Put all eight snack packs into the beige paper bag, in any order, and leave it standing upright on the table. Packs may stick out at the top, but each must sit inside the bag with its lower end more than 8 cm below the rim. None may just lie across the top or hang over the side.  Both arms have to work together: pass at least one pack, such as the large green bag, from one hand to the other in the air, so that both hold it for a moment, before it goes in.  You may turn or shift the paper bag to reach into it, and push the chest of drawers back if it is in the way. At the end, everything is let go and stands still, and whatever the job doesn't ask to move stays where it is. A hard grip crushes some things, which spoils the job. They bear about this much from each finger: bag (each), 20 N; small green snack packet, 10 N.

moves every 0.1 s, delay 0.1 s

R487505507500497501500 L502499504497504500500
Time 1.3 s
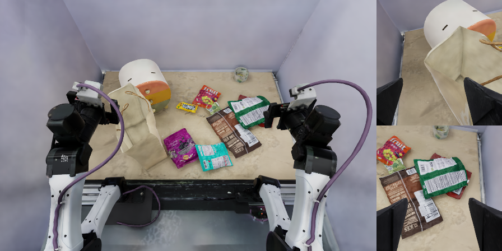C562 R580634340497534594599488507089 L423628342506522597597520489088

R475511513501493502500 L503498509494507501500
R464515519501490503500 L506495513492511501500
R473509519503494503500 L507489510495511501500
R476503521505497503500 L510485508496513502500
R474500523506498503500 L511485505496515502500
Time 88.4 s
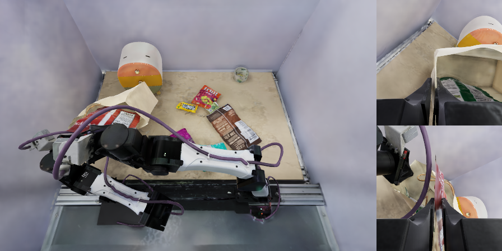C562 R424612308409516537515429569010 L389654327465507593580450534004

R495537521501490491500
R496535522503491492500
R496531524503494493500
R494532526503496493500
R494524519503497496500
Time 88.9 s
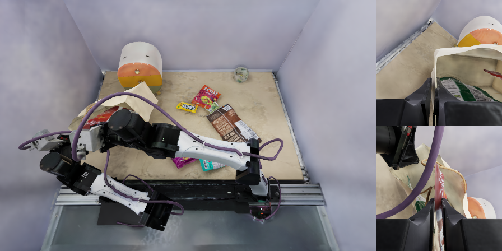C562 R424623317408525531504428570010 L389654327465507593580450534004

R490529518502498495500
R487533518501499494500
R485537520501500493500
R487533519501501494500
R490526518501501495500
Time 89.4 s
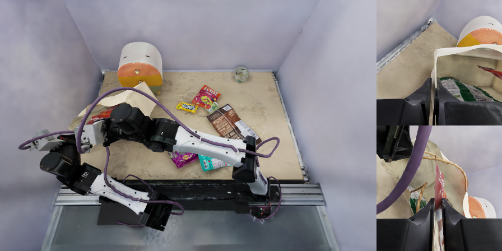C562 R422629322409530531500428569010 L389654327465507593580450534004

R492517515501501496500
R491514513501501497500
R490517514501501497500
R491520515501501496500
R490522516501501496500
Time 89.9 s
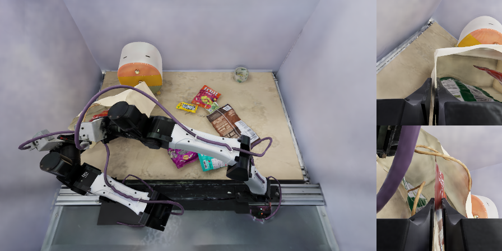C562 R421630324410531531499428570010 L389654327465507593580450534004

R490522517501502496500
R492521515501502497500
R494518511501501497500
R495516508
R495516508
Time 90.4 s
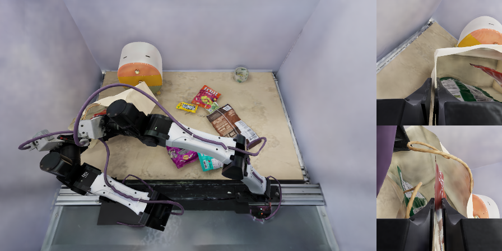C562 R420633328411533532499428570010 L389654327465507593580450534004

R495515508
R495515508
R495515507
R496512504
R496507500
R498503499
R498500497
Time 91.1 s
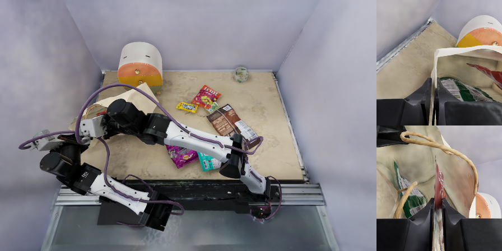C562 R420636331412534534498428569010 L390654327466507594580450533004

R498500497
R498500498
R499500498
R499500498
R499500498
R499500498
R499500498
R499500498
R499500498
R500500498
R500500498
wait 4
R500501499499500500516
R500501499499500500516
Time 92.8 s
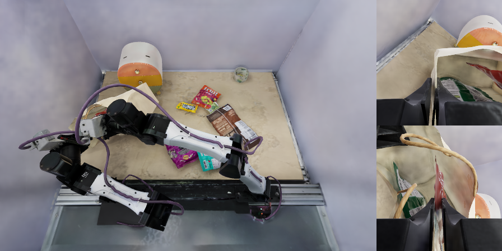C562 R419636331412533534499428569012 L390654327466507594580450533004

R500501499499500499514
R501504498
R501504498 L501500500500500500504
R501505498
R501505498
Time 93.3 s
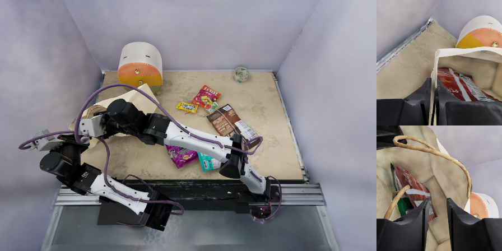C562 R419635331412533535500427569025 L390654327465507594580450533005

R501505499
R500504499
R510497491
R519489482
R525485478
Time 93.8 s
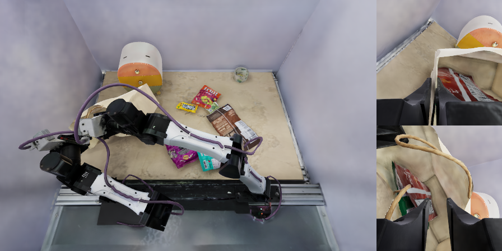C562 R420636330413535534498428569025 L390654327466507594580450533006

R532475473
R536465470500500503500 L498501500499499499504
R536466475500501503500 L498501500
R541470479500504503500
R545474482500506502500
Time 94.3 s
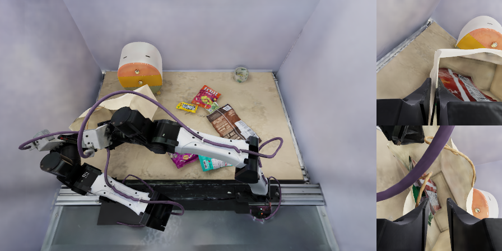C562 R430629317412537531494428569025 L390654327465507593580450534006

R544482487500508500500
R547491492501511499500
R549500499501515497500
R554510506502520495500
R543501511503518498500
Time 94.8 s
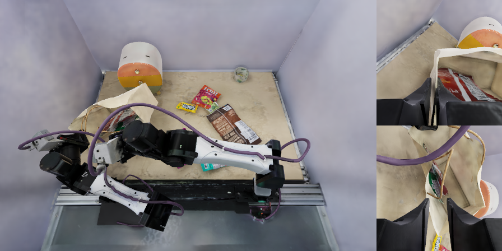C562 R443633309418544536492428569026 L389654327464507593579449535005

R544501514503518499500
R546503515504518499500
R552510515504520498500
R544503513504517500500
R544503513504516501540
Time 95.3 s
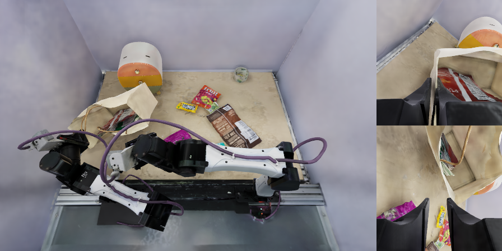C562 R455641309428550548493426567026 L389654327464508593579449535005

R545505515504517500540
R551512515504518499529
R542505513504515501500
R543507512503515501500
R544509512503515501500
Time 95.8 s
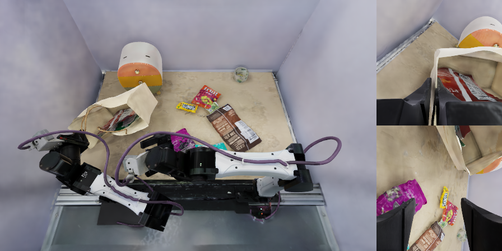C562 R469648309438554557495425565066 L389654327464508593579450535005

R550514512504516499500
R543510512504514500500
R543510511504514500500
R544512510505515501500
R550518509506516500500
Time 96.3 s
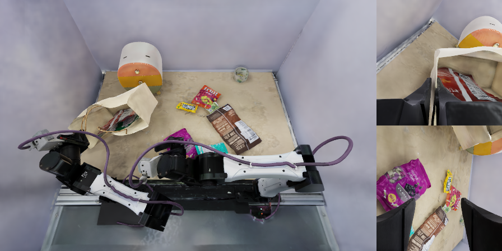C562 R480656309446556563496424565066 L389654327464508593579450535005

R543512509506514500500
R542511510507514501500
R543512510508515502500
R550518508509516501500
R541512508508514502500
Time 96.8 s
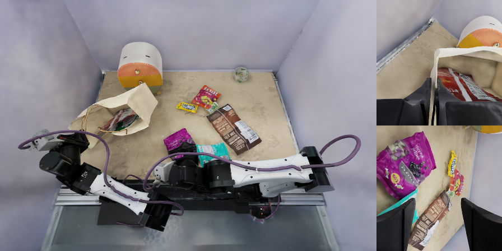C562 R493665308455556570496421561066 L389654327464508593579450534005

R540512508509514502500
R541514507510515502500
R547521505511515500500
R541515506510514501500
R539516504510514500500
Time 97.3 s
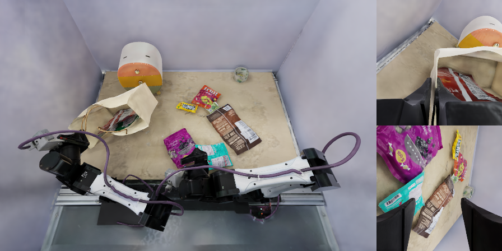C562 R505674306464554576497418557066 L389654327464508593579450534005

R538517501511515499500
R541525497512516496500
R535521501511514496500
R534522499512516494500
R530517497513516495500
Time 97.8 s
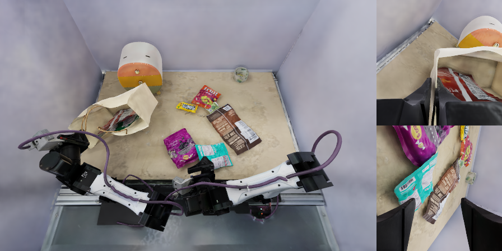C562 R513684301476552582497415553066 L389654327465508593580450534005

R526515493514516494500
R518505497513512498500
R513498502512511502500
R509496506512509504500
R505497506512507502500
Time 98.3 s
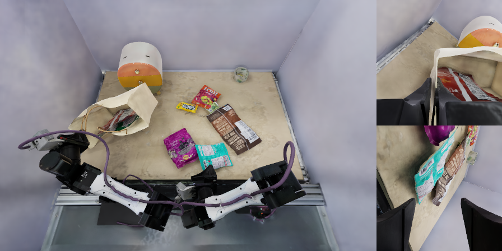C562 R519693296493547588495412547066 L389654327465508593580450534005

R504498506512505501500
R503496506511503502500
R502494506510502502500
R501494506510501502500
R500494506510501501500
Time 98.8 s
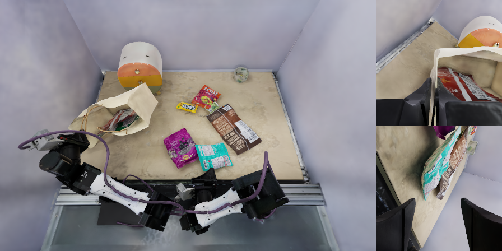C562 R521697295500542591496409542066 L389654327465508593580450534005

R500493506509501500500
R500491507508500500500
R500488508507499501500
R500487509507498501500
R500487509506498501500
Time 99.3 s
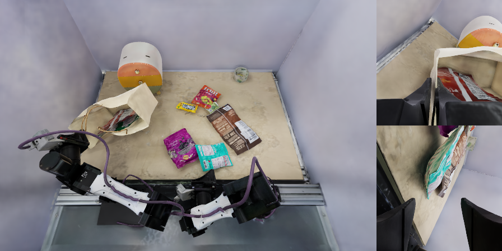C562 R521699294502540592497408540066 L389654327465508593580450534005

R500487509506498500500
R500487509506498500500
R500487508506498500500
R500490507505499500500
R500493505503499500500
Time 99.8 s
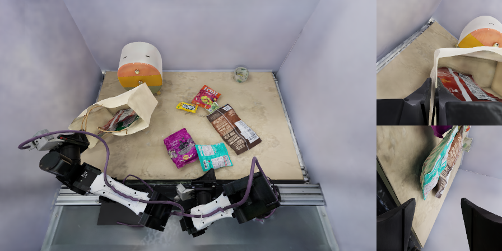C562 R521696296500536593496407536066 L389654327465508593580450534005

R500496503
R501499502
hold
hold
hold
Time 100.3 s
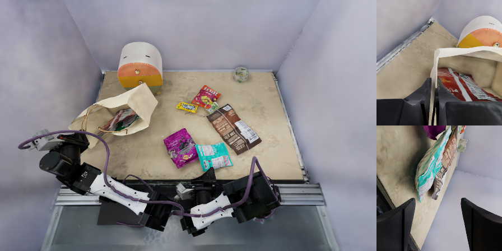C562 R520695296500534594496406534066 L389654327465508593580450534005

hold
hold
R502501500
R502502500
hold
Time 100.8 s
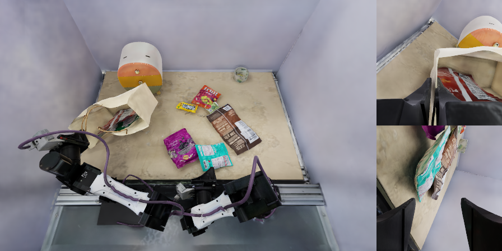C562 R520695296500534594496406534066 L389654327465508593580450534005

hold
hold
hold
R501513504499499500500
R503525508499497501500
R502526518500497501500
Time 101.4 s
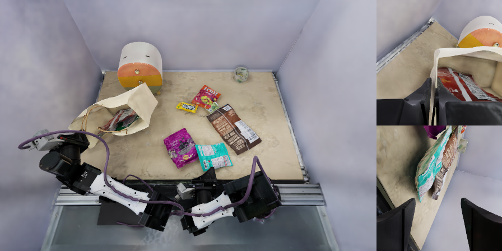C562 R522698298500535594495406535066 L389654327465508593580450534005

R497521525500497502500
R489511534500497503500
R484503541501496504500
R482499534502495504500
R480498535503495503500
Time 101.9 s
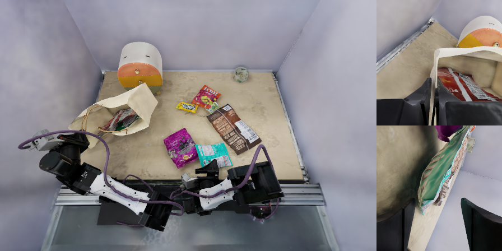C562 R526704311503538592496408538066 L389654327465508593580450534005

R479498537504494502500
R482497534504495501500
R483494524504496502500
R479492510504495503500
R481493502504496504494
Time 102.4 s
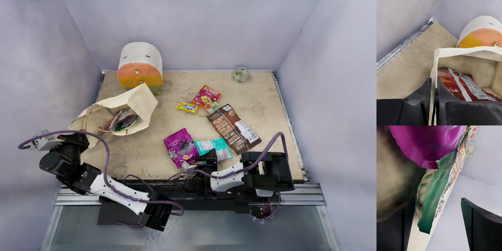C562 R524704321500538592493408538067 L389654327465508593580450534005

R488495500503498503494
R491496500503499503489
R492496500503499503489
R493496500503499503489
R495496499503499502489
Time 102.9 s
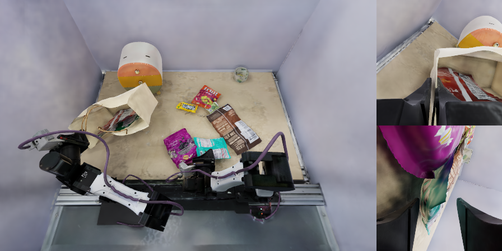C562 R521704321498537593494407537051 L389654327465508593580450534005

R497497500502500501492
R499499500501500500495
hold
hold
hold
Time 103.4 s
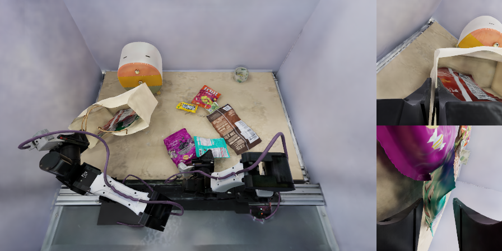C562 R521703321497536593495407535043 L389654327465508593580450534005

R500501500500500500494
R500501500500500500494
R500501500500500500489
R500501500500500499491
R501501500500500499493
hold
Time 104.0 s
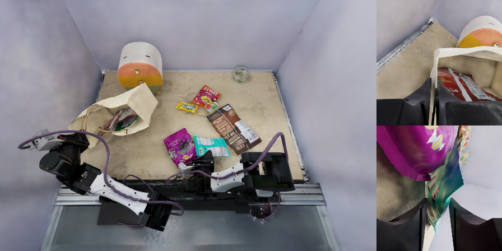C562 R521703321497536593495407535030 L389654327465508593580450534005

hold
hold
hold
R500500500500500500494
R500500500500500500494
R500500500500500500494
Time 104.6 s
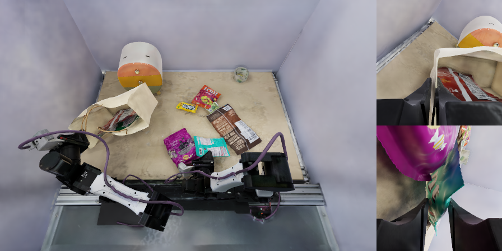C562 R521703321497536593495407535026 L389654327465508593580450534005

hold
hold
hold
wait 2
R500500500500500500494
R500500500500500500494
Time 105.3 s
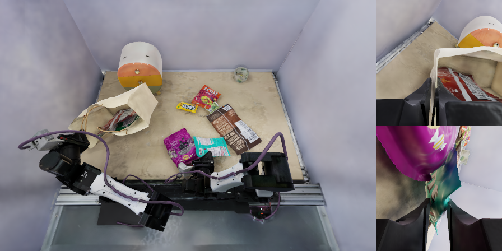C562 R521703321497536593495407535023 L389654327465508593580450534005

R500500500500500500494
hold
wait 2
R500500500500500500504
hold
hold
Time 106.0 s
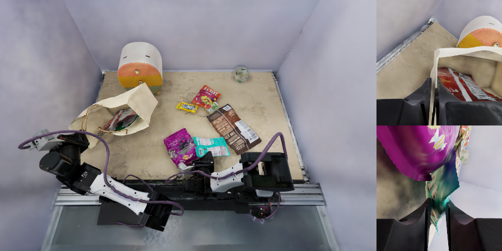C562 R521703321497536593495407535019 L389654327465508593580450534005

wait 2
R500483498502500500500
R501466495505500500500
R500449493508500501500
R498436492510501504500
R500433493511502504500
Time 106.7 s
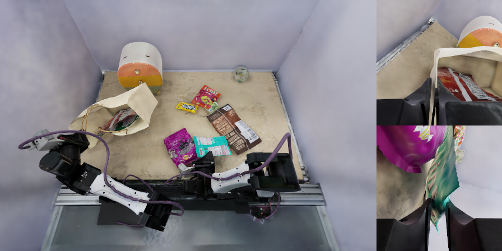C562 R520694319495532595493405532019 L389654327465508593580450534005

R504435494512502502500
R508453496509502500500
R509469498507502499500
R508482500504502500500
R505487501503501501500
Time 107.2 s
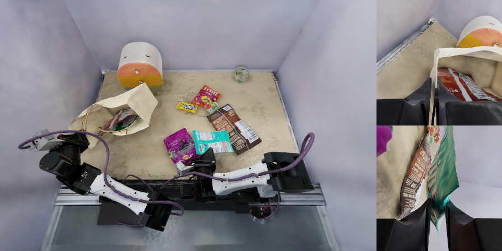C562 R520681318497525597494403524019 L389654327465508593580450534005

R501488500502500502500
R500489500502500503500
R500490500502500503500
R499492500502500503500
R499495500
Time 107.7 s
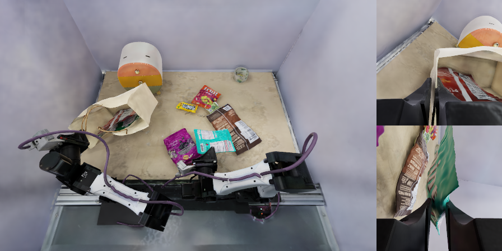C562 R521678318497523597495403522019 L389654327465508593580450534005

R499498500
hold
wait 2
R487503508495497500500
R475505517491494499500
R471507520489492499500
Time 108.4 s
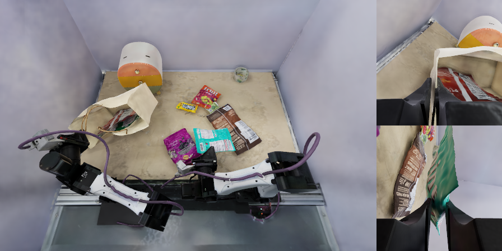C562 R518676319495522597496403522019 L389654327465508593580450534005

R466513524489492494500
R460519522490490489500
R454520523491489487500
R457518519492490489500
R454515520492490492500
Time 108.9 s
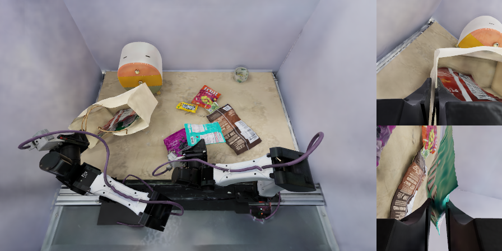C562 R507678328493530595486405529019 L389654327465508593580450534005

R453514522492491492500
R450517526492491491500
R458518522493492492500
R459521521492491493500
R458523522492491493500
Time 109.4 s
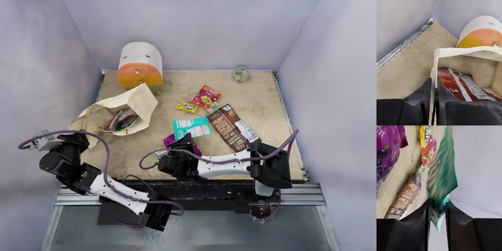C562 R495679335493534594477408532019 L389654327465508593580450534005

R452524526491491493500
R460523522492491494500
R459523519491490495500
R457522517489489495500
R448523519488488495500
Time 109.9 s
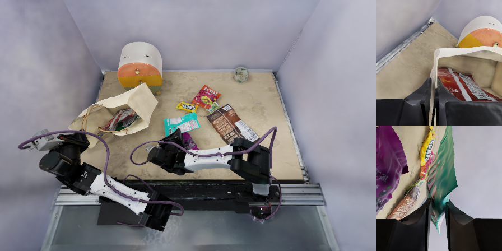C562 R482683342491540591469412535019 L389654327465508593580450534005

R459523515489490496500
R462517505486488497500
R463509495484485499500
R456501491482484502500
R457488478480483506500
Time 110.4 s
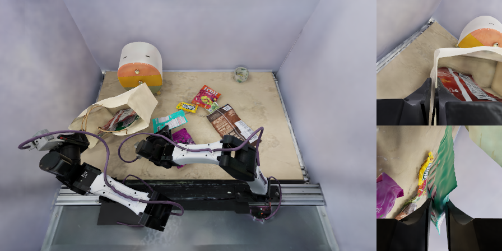C562 R468681345483549586466416541019 L389654327465508593580450534005

R461481465478482508500
R470475449476481510500
R477466439475481513500
R487452436474482517500
R492441437474483521500
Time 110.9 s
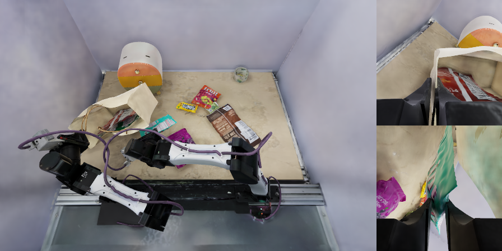C562 R459670330466563570465423552019 L389654327465508593580450534005

R497439439474484523500
R500444438474484522500
R499453439474482521500
R497458440475481521500
R493461445476480522500
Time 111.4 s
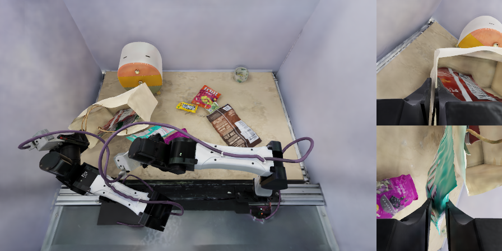C562 R461647311442565549475428565019 L389654327465508593580450534005

R489461448477480524500
R483462453480478525500
R477464457482477526500
R470466462486476527500
R465466466488475529500
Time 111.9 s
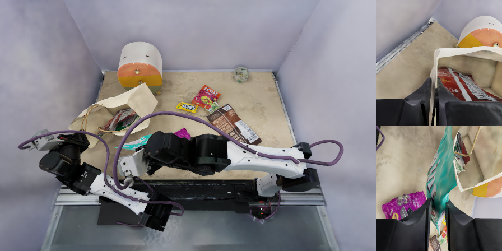C562 R461632299421555527480435573019 L389654327465508593580450534005

R463463472492475531500
R463457476495475533500
R465451484500476535500
R467446487503476536500
R472445491508476537500
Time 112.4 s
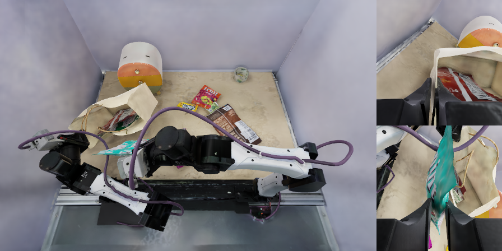C562 R452625294406534510484435574019 L389654327465508593580450534005

R476445492511477537500
R483452494512480533500
R488456493512482529500
R492461493512484525500
R495465493512485523500
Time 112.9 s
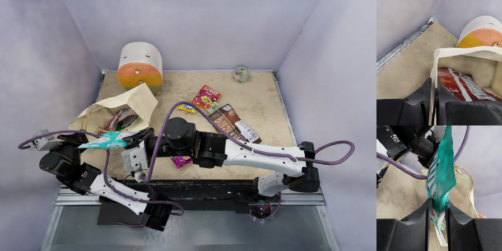C562 R446617297400509499493427568018 L389654327465508593579450534005

R496468495512486522500
R498471496511488520500
R499473495510490517500
R499474493509491515500
R499476493509492514500
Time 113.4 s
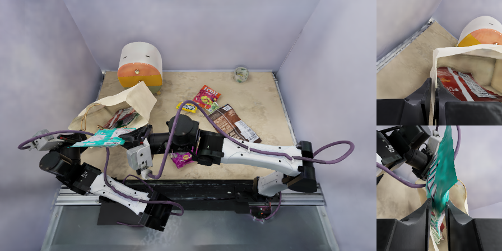C562 R445615297400501494495425566018 L389654327465508593579450534005

R500478494508492513500
R500480494508493512500
R500483495507494510500
R500484495505495508500
R500486494503495507500
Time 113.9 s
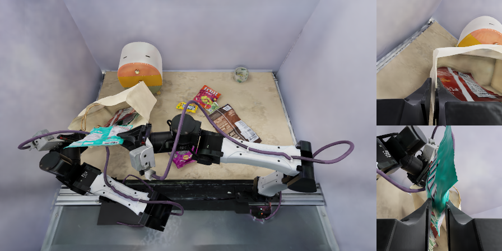C562 R445611297401495491499421561018 L389654327465508593579450534005

R500490494501496505500
R499495494500497503500
R499499496
R499502498
R499504500
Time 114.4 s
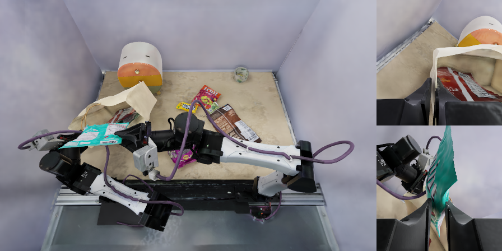C562 R445608296401489487501419559018 L389654327465508593579450534005

R499504501
R500504501
R500504500
R500504500
R500503501
R500502501
hold
R496507511500500498500
R492513522502500497500
R490520529503501495500
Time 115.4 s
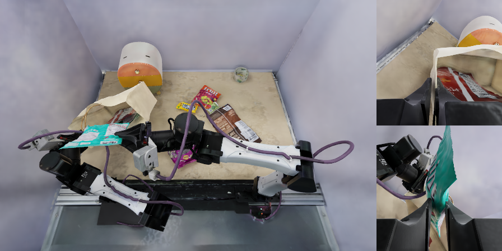C562 R445609299401491487500420559018 L389654327465508593580450534005

R487526534503502494500
R487526531504502493500
R488522527505501493500
R489518527507502493500
R489518528507502493500
